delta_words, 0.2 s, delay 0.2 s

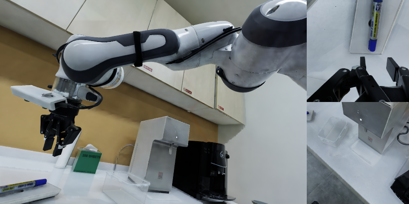R -297 60 404, -9 93 35, -98 -15 16, 40. Camera 194, -8 -36 93, 98 -22 0

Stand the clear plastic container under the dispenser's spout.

R right 107 up 3 away 54 tipaway 5 cw 13 tipright 4 open 1
